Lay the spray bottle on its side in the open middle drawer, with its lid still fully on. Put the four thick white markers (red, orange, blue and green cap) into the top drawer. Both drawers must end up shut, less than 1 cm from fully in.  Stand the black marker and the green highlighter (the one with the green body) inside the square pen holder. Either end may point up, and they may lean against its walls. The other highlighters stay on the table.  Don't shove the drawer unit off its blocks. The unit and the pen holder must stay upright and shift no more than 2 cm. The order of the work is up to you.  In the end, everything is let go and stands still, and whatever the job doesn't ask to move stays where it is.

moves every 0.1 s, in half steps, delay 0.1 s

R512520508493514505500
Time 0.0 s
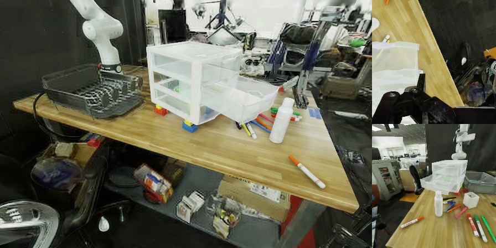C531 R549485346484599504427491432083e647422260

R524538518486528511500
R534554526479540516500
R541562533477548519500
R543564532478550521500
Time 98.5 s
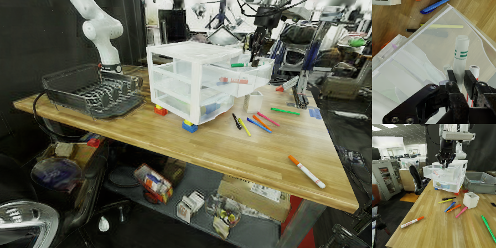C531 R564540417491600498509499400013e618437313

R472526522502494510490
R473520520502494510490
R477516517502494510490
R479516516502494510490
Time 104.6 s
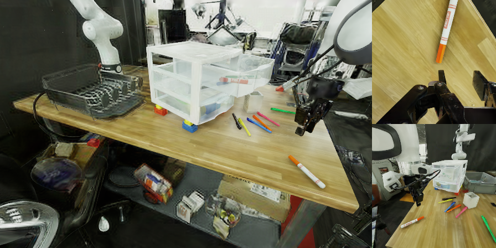C531 R596579363497600494410495458036e629426296

R521562461498520490500
R515552464498516492500
R514546467498516492500
R512540467499514494500
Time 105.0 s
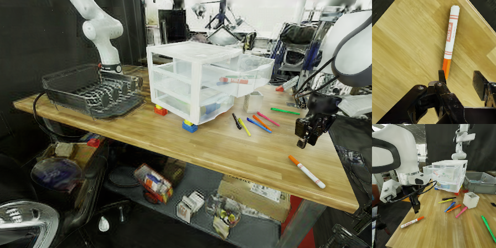C531 R599587360500600492406497465036e626428301

R510534467499512494500
R508530470499510496500
R506526470499508496500
R505522473501508496500
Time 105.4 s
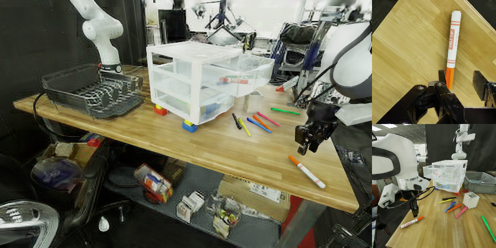C531 R600591358501600492405498469036e624430304

R505522473499508496500
R505520473499508496500
R505516475499508496500
R504510477502506498500
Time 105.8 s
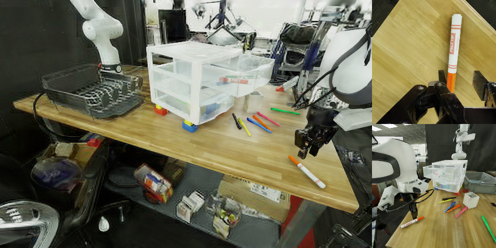C531 R600593357502600491404499471036e623431306

R502506479
R502504479
R502502479
R502502479
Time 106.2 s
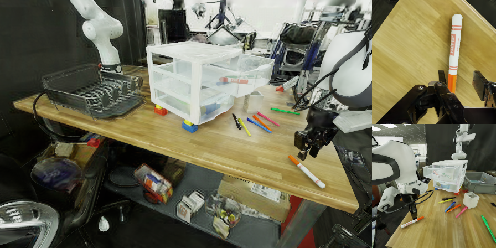C531 R601594357502600492404499472036e622431306

R502502481
R504500487
R505496495
R506496501
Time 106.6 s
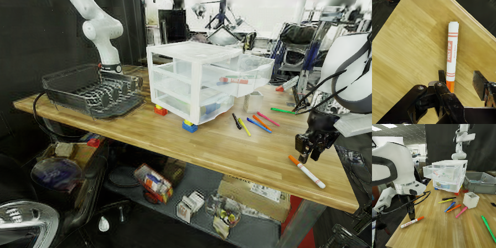C531 R600595354502600492404500473036e621431306

R505494503
R503494504
R500494502
R498494500
